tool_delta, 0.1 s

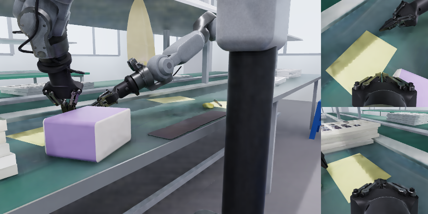R -252 175 854, -82 47 -32, -36 0 93, 3. L -240 159 686, -3 86 51, 100 -1 8, 6. Camera 210, 0 18 98, 100 0 0

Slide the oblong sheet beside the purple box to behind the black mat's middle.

R481515440503496498499 L544492514512502483511
